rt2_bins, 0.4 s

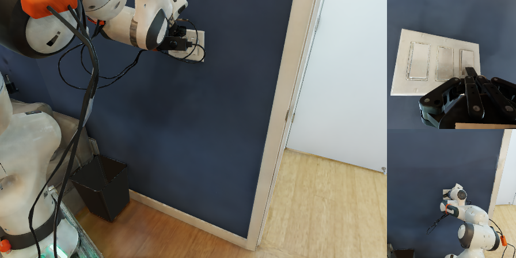R 651 186 419, 66 49 -57, -60 80 -1, 4. Camera 21 -540 636, 59 58 -55, 70 -72 -1

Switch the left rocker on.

0 117 104 140 128 128 127 73
